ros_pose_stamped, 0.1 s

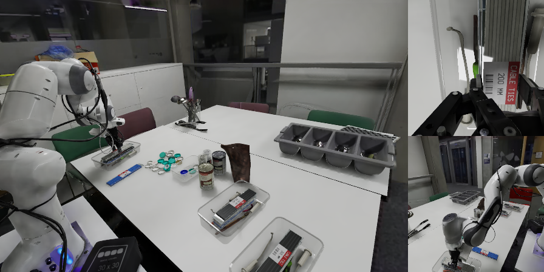R 440 504 64, 0 0 -100, -25 97 0, 48. Camera 27 -674 627, 65 64 -41, 68 -73 -7
pose: {position: {x: 0.4397, y: 0.5043, z: 0.0636}, orientation: {x: 0.127, y: -0.992, z: 0.001, w: 0.000}}
gripper: {position: 0.0482}

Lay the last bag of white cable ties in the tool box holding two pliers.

pose: {position: {x: 0.4381, y: 0.5019, z: 0.0641}, orientation: {x: 0.128, y: -0.992, z: 0.003, w: 0.002}}
gripper: {position: 0.0085}
